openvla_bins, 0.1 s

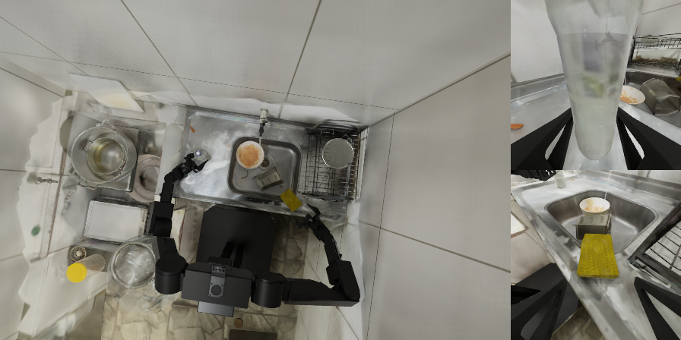R 261 233 1504, -54 -61 58, 76 -65 4, 99. L -293 -77 1501, 81 -59 5, 59 81 -3, 60. Camera 1566, 0 -6 -100

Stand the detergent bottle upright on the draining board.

128 128 128 128 128 128 255 128 128 129 128 128 128 235
